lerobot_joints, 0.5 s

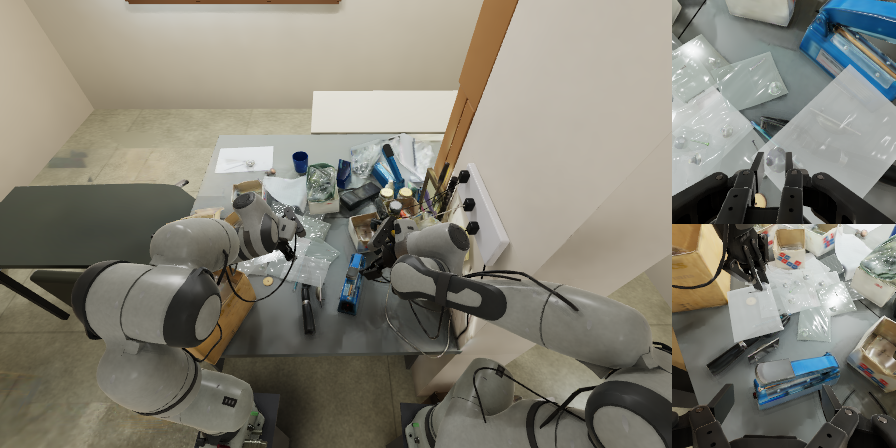R joints 57 -35 -37 -160 11 159 -50, 415 -82 279, 29 53 -79, 87 -50 -1, 88. L joints -9 -2 -2 -142 -26 148 67, 498 183 168, 12 -28 -95, -84 -53 5, 25. Camera -127 -9 1127, 63 3 -77, 6 -100 0
{"right_j1.pos": 56.7, "right_j2.pos": -34.6, "right_j3.pos": -36.9, "right_j4.pos": -159.9, "right_j5.pos": 11.3, "right_j6.pos": 159.4, "right_j7.pos": -50.4, "right_grip.pos": 100, "left_j1.pos": -8.5, "left_j2.pos": -1.7, "left_j3.pos": -2.1, "left_j4.pos": -141.6, "left_j5.pos": -26.3, "left_j6.pos": 147.6, "left_j7.pos": 67.4, "left_grip.pos": 28}

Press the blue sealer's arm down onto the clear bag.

{"right_j1.pos": 56.7, "right_j2.pos": -34.6, "right_j3.pos": -37.0, "right_j4.pos": -159.9, "right_j5.pos": 11.2, "right_j6.pos": 159.4, "right_j7.pos": -50.5, "right_grip.pos": 100, "left_j1.pos": -5.3, "left_j2.pos": -10.9, "left_j3.pos": 0.6, "left_j4.pos": -142.0, "left_j5.pos": -20.9, "left_j6.pos": 137.2, "left_j7.pos": 68.1, "left_grip.pos": 0}
